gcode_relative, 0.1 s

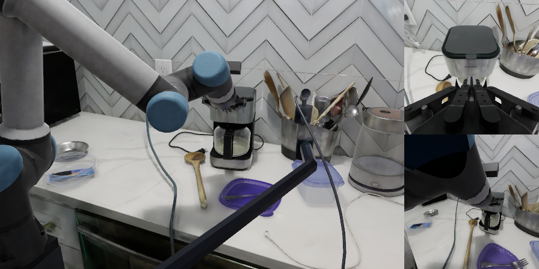R 523 -314 242, 81 16 -57, 19 -98 0, 1. Camera -380 -649 544, 84 39 -37, 42 -91 0

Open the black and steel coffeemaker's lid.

G91 G1 X6.8 Y1.0 Z-0.5 A0.0 B0.0 C0.0 S0.0
